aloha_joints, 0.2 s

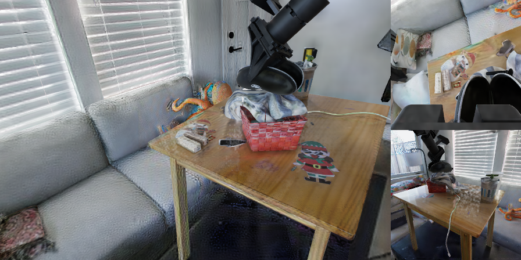R joints 16 112 104 -37 -5 26, 483 175 175, 65 28 -71, 1 -93 -36, 8. Camera 143 600 328, 72 -52 -47, -61 -79 -7
[0.283, 1.956, 1.814, -0.645, -0.086, 0.451, 0.11]

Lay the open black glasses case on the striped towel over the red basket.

[0.291, 1.905, 1.742, -0.556, -0.054, 0.492, 0.00]
